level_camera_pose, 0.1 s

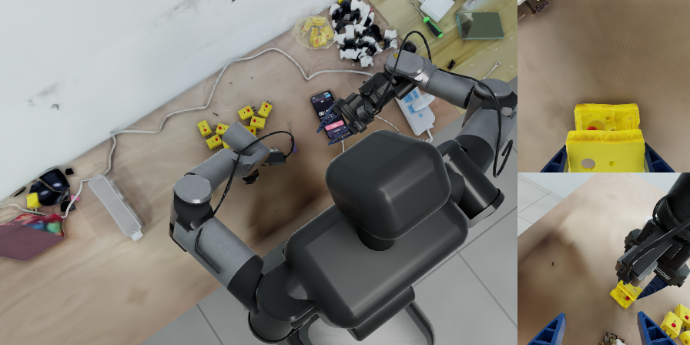R 198 1147 378, -73 31 -61, -68 -45 59, 48. L -41 1293 307, -1 100 2, 18 2 -98, 45. Camera 1336, 0 97 23, 100 0 0
R550787345427531439432455559048 L490823327499600502518502402045

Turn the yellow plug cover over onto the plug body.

L490827327500600502519502402035
